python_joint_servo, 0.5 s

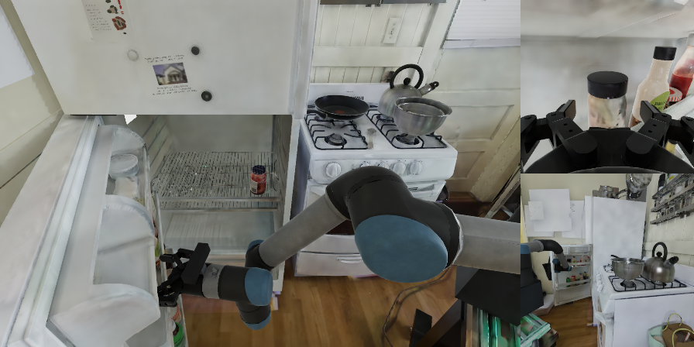R joints -151 -7 60 -223 -98 1, 750 537 -38, 92 36 -16, 36 -93 0, 82. Camera 316 696 553, 45 -67 -59, -83 -56 0
arm.servo_j([-2.627, -0.121, 1.044, -3.898, -1.712, 0.026])
arm.gripper.move(0.082)

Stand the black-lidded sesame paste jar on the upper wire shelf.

arm.servo_j([-2.621, 0.013, 0.733, -3.719, -1.754, 0.032])
arm.gripper.move(0.042)
